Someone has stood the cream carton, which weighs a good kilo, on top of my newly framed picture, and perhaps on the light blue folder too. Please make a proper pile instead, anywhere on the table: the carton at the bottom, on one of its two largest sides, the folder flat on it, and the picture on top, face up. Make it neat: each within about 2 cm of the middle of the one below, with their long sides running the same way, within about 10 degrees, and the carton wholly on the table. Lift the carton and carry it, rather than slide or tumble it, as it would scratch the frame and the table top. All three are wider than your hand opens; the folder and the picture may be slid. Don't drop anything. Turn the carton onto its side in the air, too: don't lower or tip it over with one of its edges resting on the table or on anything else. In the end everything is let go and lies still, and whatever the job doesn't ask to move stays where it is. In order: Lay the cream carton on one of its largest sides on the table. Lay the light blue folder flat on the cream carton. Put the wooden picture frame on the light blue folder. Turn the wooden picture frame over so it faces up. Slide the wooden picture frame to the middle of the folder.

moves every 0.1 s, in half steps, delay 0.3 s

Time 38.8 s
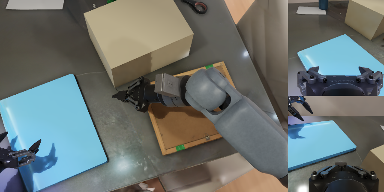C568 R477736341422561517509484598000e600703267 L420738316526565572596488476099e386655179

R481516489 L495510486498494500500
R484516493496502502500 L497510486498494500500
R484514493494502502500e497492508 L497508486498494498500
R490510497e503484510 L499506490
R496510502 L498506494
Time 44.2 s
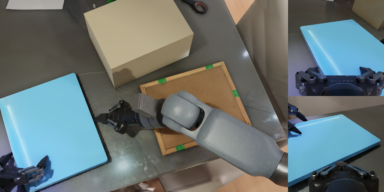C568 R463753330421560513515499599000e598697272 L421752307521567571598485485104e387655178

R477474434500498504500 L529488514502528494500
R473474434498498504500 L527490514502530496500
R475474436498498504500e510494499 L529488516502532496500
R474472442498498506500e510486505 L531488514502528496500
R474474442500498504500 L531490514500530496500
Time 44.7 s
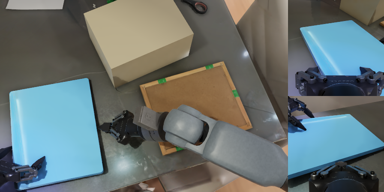C568 R466753324424563517521498598000e604697269 L420752309535567565593485466104e385654183

R474474442500502502500 L533490512500534494500
R472472446 L531488512502528494500
R470470448500500506500e501480512 L531492510500528496500
R475472454500504504500e499474516 L535492511500536496500
R473470458 L533490510500528494500
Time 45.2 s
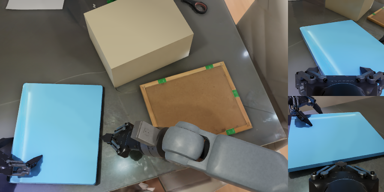C568 R468753316428566522527498596000e607697268 L420752312548568556583485447104e383654193

R471472460500502504500 L533494508500528494500
R475474462500508502500e487492511 L537494509500538494500
R469472464e488474521 L532496504498528496500
R466468469502500506500 L528500502496526498500
R472472476502508502500 L534500502496536496500
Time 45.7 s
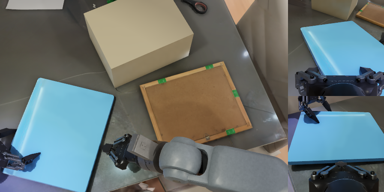C568 R469753309432569526534498594000e608695269 L421751316559567545569485429104e382654205

R466474467500508502500e473498514 L535500509498540496500
R462470469500508504500e470486522 L530504502496540498500
R467472484504508504500 L530508498496536498500
R469476492504508504500 L528510496496532498500
R476486502504506506500e481478519 L523518486494522498500
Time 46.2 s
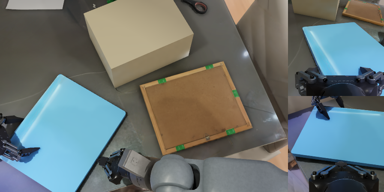C568 R466753300436572528540500592000e605693271 L423751321569567529550486414105e383654222

R481490513504504506500e488460525 L521524482494512498500
R492496522506502502500 L516524479494506498500
R494500522506502502500 L513522483494504498500
R497502514504502502500e493468518 L509512493498502500500
R500504502500500502500e492460522 L500504498
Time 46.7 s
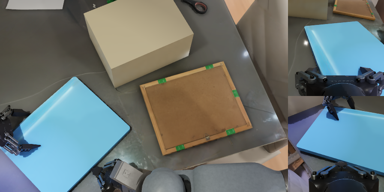C568 R463754294437572529542501591000e600689275 L425754323572567518537486408105e385654235

R506500498 L498496504500502500500e503492512
R509496493500500498500 L491494509
R507496492e499472512 L491494509
R503486492e499462516 L491484511
R504476494 L493474510
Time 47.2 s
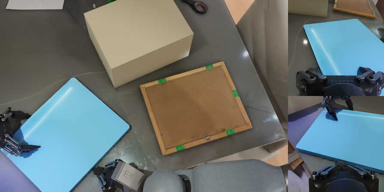C568 R464756295437572530543500591000e600684278 L424755323572567517536485408102e386654236

R501478492 L493478510
R503480492 L491478509
R506476494e503464510 L491476509
R507472492e503456512 L489470513
R509472493 L487470511
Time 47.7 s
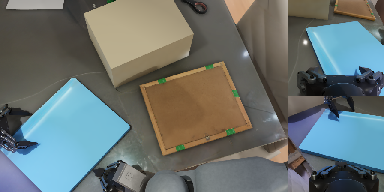C568 R465752293437572529543500591000e600678280 L423752324572567517536485408101e386653237

R507478490 L487474511
R502488496 L491486507
R498494498e498486504 L496494506
Re498488504 L496498504
L498498504
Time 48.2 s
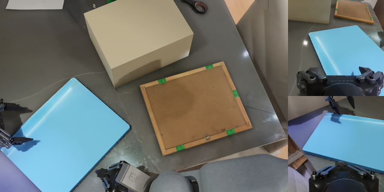C568 R467747292437572530543500590000e602672281 L421746326572567517536485408101e386652236

R498500496 L498496504
R498500496 L498496504
L498498504
hold
hold
